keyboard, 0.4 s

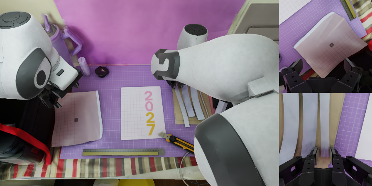R 181 729 435, 1 100 -2, -98 1 -18, 26. L -252 581 301, 0 100 0, -52 0 -86, 85. Camera 757, 1 88 47, 100 -1 0

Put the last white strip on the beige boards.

R> a1 f1 x1
